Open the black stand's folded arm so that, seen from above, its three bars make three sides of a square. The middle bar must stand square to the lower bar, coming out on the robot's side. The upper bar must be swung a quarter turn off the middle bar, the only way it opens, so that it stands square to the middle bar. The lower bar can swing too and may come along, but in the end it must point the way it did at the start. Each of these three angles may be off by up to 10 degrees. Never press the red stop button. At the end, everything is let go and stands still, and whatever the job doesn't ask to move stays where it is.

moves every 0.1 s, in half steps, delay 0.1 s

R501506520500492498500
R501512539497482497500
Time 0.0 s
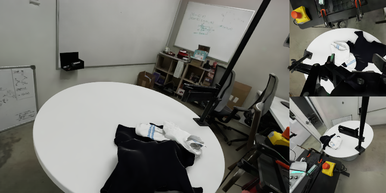C523 R578489334511599504425511435088e668399265

R502522578497466495500
R502530613494456493500
R500538644491446490500
R499544665491440488500
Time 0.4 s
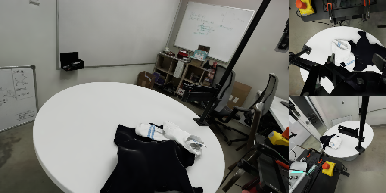C523 R580493344512599505438511422088e663396271

R495550676490436486492
R494554680490434486492
R494558680490432484486
R494562682490432484493
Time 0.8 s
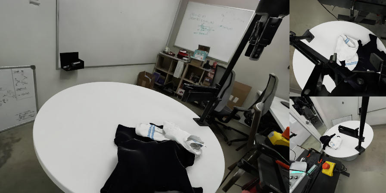C523 R581499364514599505462510408079e652391283

R496566682492432483486
R498570681492432485492
R501576677492430485485
R503582674492430485492
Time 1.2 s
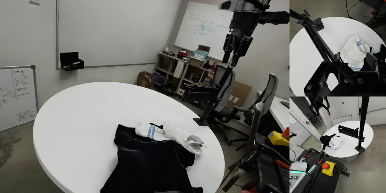C523 R581510390519598506499506400063e635392302

R506586661494436485486
R508590646495440487493
R508588619495450489493
R509584599498458490500
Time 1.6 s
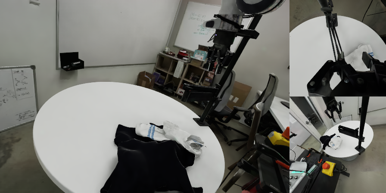C523 R584524409522597508528501404049e623397316

R509566572499470494500
R507552554501480496500
R503526538501488498500
R499508529503492497500
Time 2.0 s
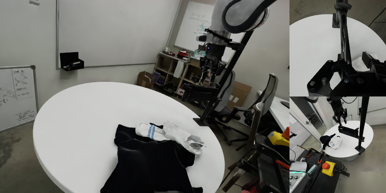C523 R585533415523597508538499407048e617402324

R497496523504494499500
R497492521504494499500
R498492519504494499500
R498494519
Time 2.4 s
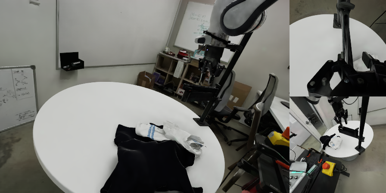C523 R585534416524597509540499408048e616403325

R500496516
R501498512
R502500508
R501502504
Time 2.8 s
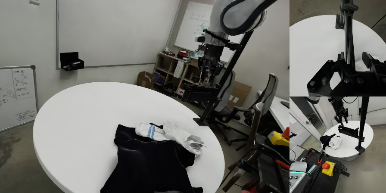C523 R585533418524597511541500409048e616403325

hold
hold
hold
hold
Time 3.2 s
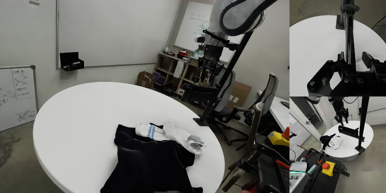C523 R585534418524597511541500409048e616403326

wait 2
R504518501
R509534504
R511544503
R513546503
R513542501
R508528500
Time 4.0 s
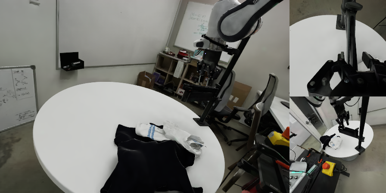C523 R586540419524597511541500409048e614405329

R506522501500500500492
R506518499500500500492
R506516501500500500493
R506518501
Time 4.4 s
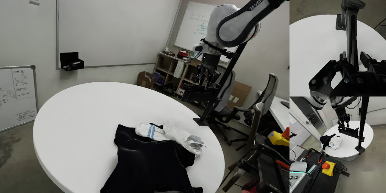C523 R587543419524596511542500409040e613407330

R506520501
R504514499500500500460
R504510499500500500461
R502504500500500500463
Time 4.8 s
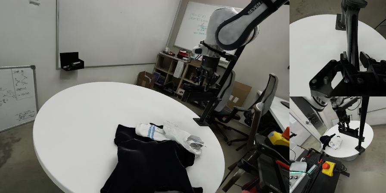C523 R588545419524596511542500409028e613408331

R502500500500500500472
R503500495498500500481
R503500495498500500481
R503500495498500500481
R503500495
R503500495
R503500495
R503500495
R503500495
R503500495
R503500495
R503500495
R503500495
R503500495
R503500495
R503500495
R520500471498504500490
R536500446498508500490
R551500420498518500490
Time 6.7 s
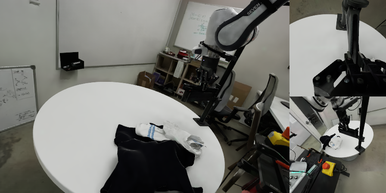C523 R588545420523597511542501409019e613408331

R565500392498528500490
R566500371495546497490
R569500352490560494490
R565500332486572491490
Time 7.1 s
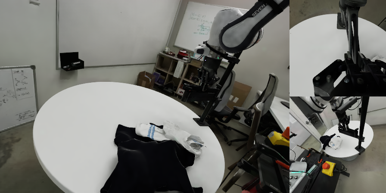C523 R589546418520597514531507405019e614406330

R555500318484580492490
R541498309482586492490
R526498302482588494490
R510498300480588494490
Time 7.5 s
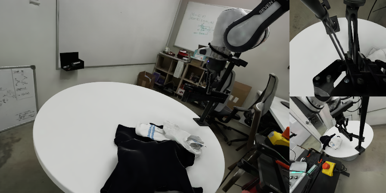C523 R592546409522597507498508400020e616404327

R495498298481588496490
R476498298481588496490
R460498300481588496490
R443498306481586498490
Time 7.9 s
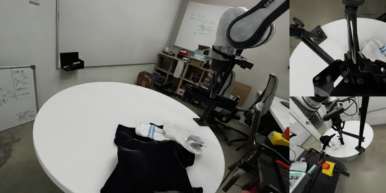C523 R592546400522597498466506406020e617402324

R426498312483586498490
R409498320484586500490
R395498328486586501490
R384498341486582501490
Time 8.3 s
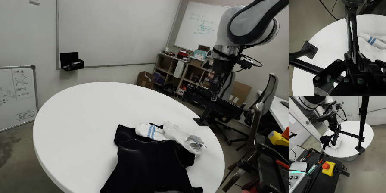C523 R588545388519597487430504429020e617400321

R376498353488578503490
R374498368488568503490
R373498381491560504490
R382498393491548504490
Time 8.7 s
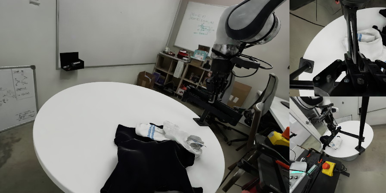C523 R583545381514597481413503451019e617400319

R388498402493538504490
R433498436493524506490
R475498465493516506490
R513498493493512506490
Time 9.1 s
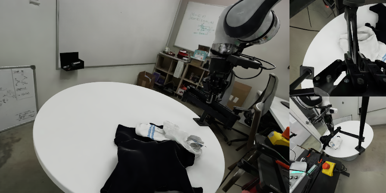C523 R580545379512597479407503463019e616400319

R547498517493512506490
R560498518495524503490
R571498520496538501490
R584498517498552499490
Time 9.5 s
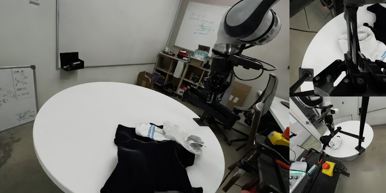C523 R582546379507597476405499468020e617400320

R596498514499564496490
R602498506499572496490
R607498499501576496490
R606498489501578496490
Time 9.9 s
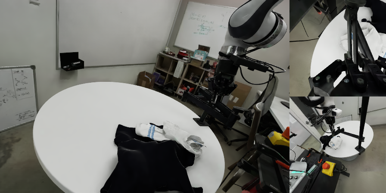C523 R589546381499596473400498496020e621399320

R606498481501578496490
R604498471501578496490
R602498461499578496490
R599498451499578496490
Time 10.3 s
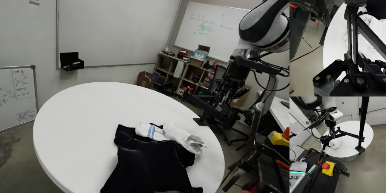C523 R598546381491597476405498530020e626397318

R596498444499578496490
R591498435497578497490
R586498428498578499490
R578498422496576499490
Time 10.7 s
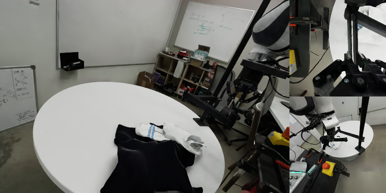C523 R605546378485597480418499557020e631395314

R570496415496574501490
R560496416496566501490
R552496416497560503490
R543496422497550503490
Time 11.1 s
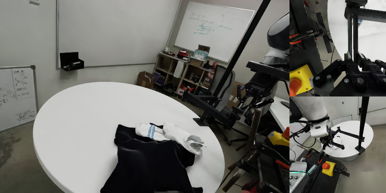C523 R612546372481597487442499582020e637392309

R534496428495542505490
R526496438495528505490
R520496446495520505490
R517496453495514505490
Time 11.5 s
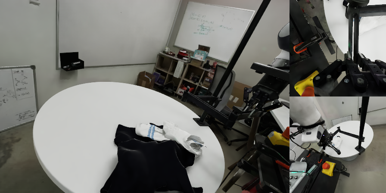C523 R614546369479597490454499589019e640392305

R515496453495510505490
R516496455495510505490
R516496455495510505490
R516496455495510505490
R516496455495508505490
R507498478497504503514
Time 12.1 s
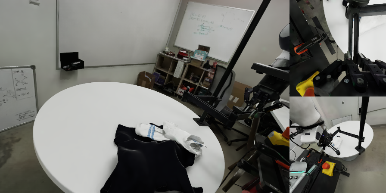C523 R614546369479597490454499589019e640392305

R500500500500500500507
R500492500500500500538
R498484500500500500532
R498452500500502500540
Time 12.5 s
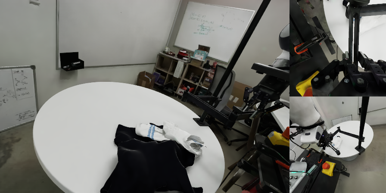C523 R615546369480597490453499588037e641391304

R498420499500504500540
R493386496499506502540
R490362492499506504534
R489372488499506504525
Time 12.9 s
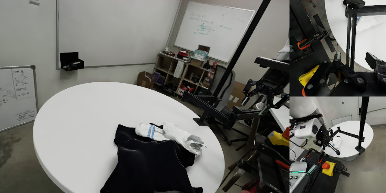C523 R615536370481598490452499588071e647391295

R490390486499508502517
R494430483498506500508
R496462482498506499500
R496484484495506497500
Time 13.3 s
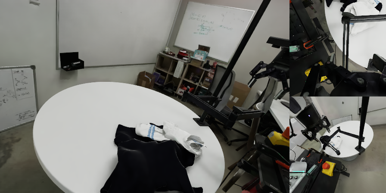C523 R615523371478597492452497588088e653391283

R496494484495506497500
R498498484495506497500
R496498484495504497500
R497496486495504497500
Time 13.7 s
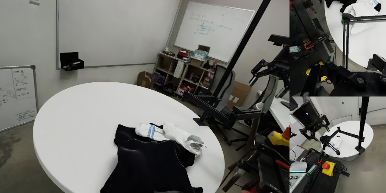C523 R615522370479597491453498588088e654391281

R498496490
R497496495
R497496497
hold
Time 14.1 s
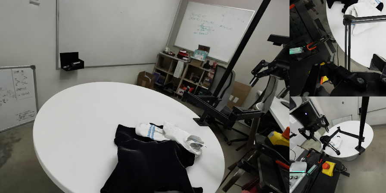C523 R615522369480597490455500589088e654392281

hold
hold
hold
hold
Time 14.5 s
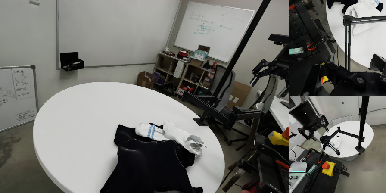C523 R615522368479597490455500589088e655392280

hold
hold
hold
hold
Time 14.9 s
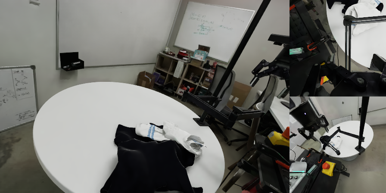C523 R614522368479597490455500589088e655392280

hold
hold
hold
hold
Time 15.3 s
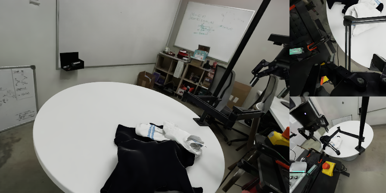C523 R614522368479597490454500589088e655392280

hold
hold
hold
hold
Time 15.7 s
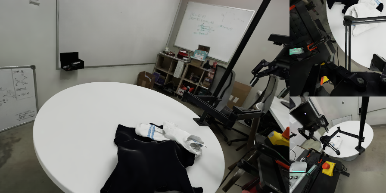C523 R614522368479597490454500589088e655392280

done
